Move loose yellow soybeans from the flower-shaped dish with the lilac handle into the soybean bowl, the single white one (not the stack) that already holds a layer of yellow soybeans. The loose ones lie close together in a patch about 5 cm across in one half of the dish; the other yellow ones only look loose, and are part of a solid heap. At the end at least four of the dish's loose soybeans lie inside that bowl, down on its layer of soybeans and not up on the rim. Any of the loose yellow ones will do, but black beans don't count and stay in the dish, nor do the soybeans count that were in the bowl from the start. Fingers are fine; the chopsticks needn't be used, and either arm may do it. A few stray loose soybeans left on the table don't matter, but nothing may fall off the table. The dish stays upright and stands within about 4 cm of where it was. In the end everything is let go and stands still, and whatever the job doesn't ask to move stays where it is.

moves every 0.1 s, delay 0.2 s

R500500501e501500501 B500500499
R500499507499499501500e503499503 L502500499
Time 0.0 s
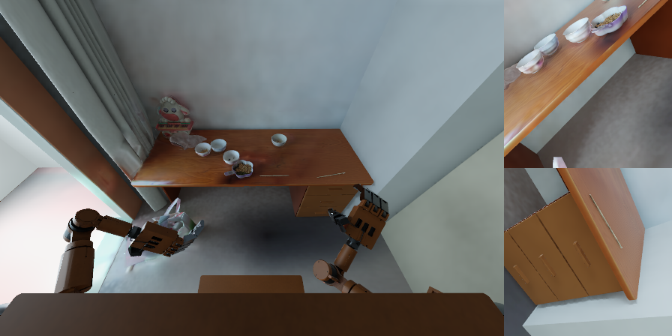C547 R609683355485581557402493484114e608643240 L402694340469526592595501532121e389641247 E500547

R501500512497498501500e508499504 L502500499
R502500518496497500500e512498507
R502501522495495500500e514497510
R501502525494494500500e518496511
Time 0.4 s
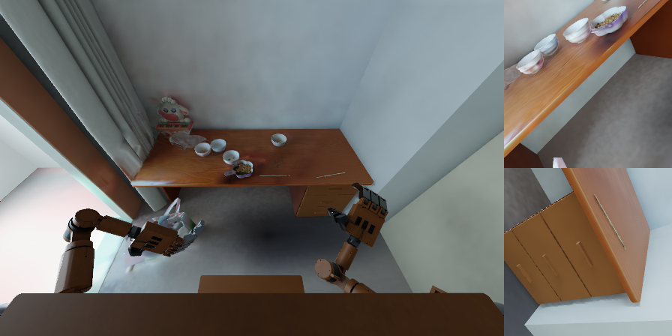C547 R610685359483583553402492481114e612642241 L402694340469525592595501532121e389641247 E500547

R500501528493493500500e522495513
R498501529492491500500e524493513
R496501528491489499500e527492513
R494500527490488498500e529489513
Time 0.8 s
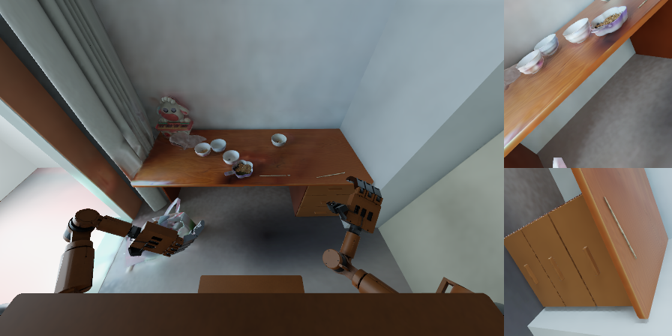C547 R610686370478589541405490471114e621640246 L402694340469525592595501532121e389641247 E500547

R490498525489487498500e531487514
R487497520489485497500e532485513
R484498514489483496500e533483512
R482497508488481495500e534481511
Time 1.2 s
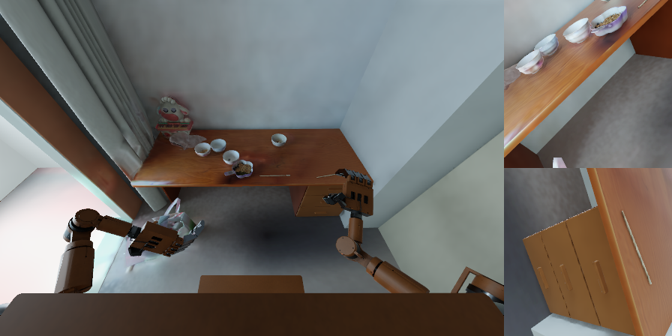C547 R607687378476594523410488457114e632636250 L402694340469526592595501532121e389641247 E500547

R479497500488480495500e533480509
R480495492488479494500e533477507
R479495483489478493500e532476505
R479494475490478493500e531475503
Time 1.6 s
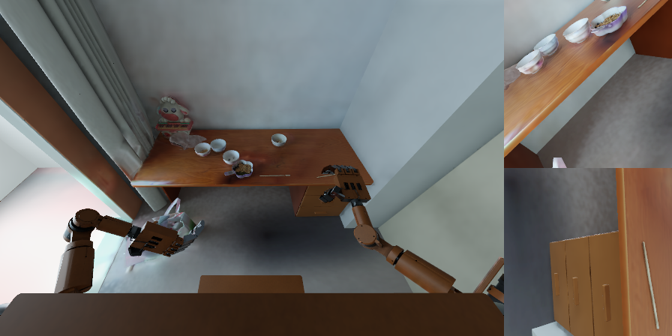C547 R598688379483598496427484433114e647626254 L402694340469526592595501532121e389641247 E500547

R480494468490477493500e529474501
R482492460490476493500e528473499
R484492453491476493500e527473496
R486491448491476494500e524475494
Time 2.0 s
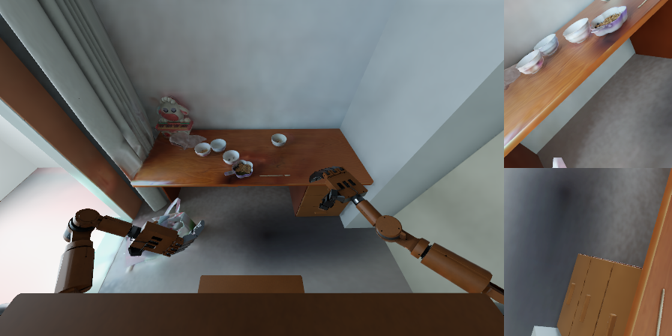C547 R590686365499597477451479415114e660616254 L402694340469526592595501532121e389641247 E500547

R489490445492476495500e522475492
R489488443492477497500e518478490
R493488442494478496500e517478490
R496487442495479497500e516479489
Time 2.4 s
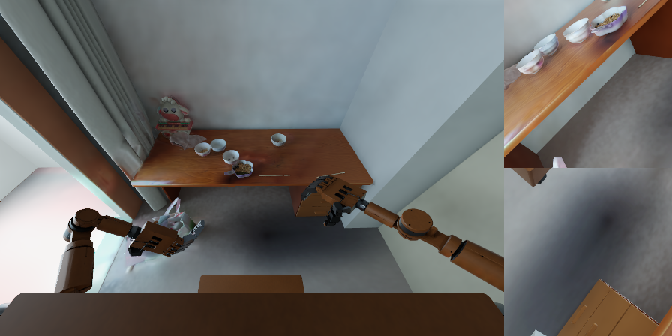C547 R586684345514594468478471407114e669607252 L402694340469526592595501532121e389641247 E500547

R496486444495480498500e514481488
R497486448496482499500e511484489
R499486452497484500500e510485489
R498487458497486500500e507488490
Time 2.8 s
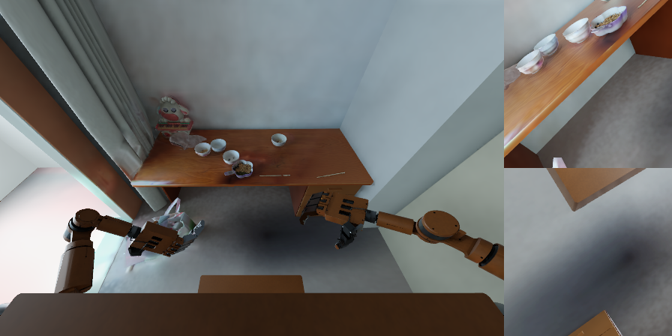C547 R585679317531589467508464407114e675598246 L402694340469526592595501532121e389641247 E500547

R498488465497488500500e506490492
R499490472498491501500e504492494
R499492480499493501500e503494495
R498494489500496501500e502497498
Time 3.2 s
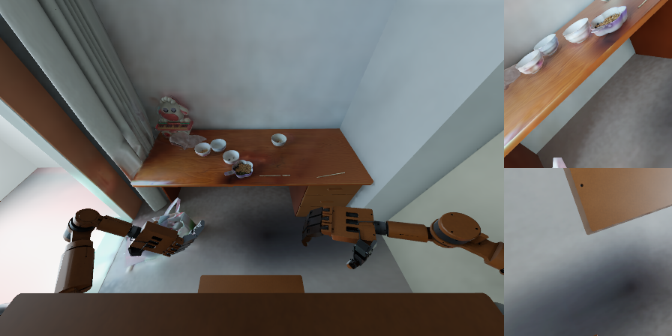C547 R585675302536588469523459412114e678594243 L402694340469526592595501532121e389641247 E500547

R498497497e501499499
R497498500
R497498501
R498498501
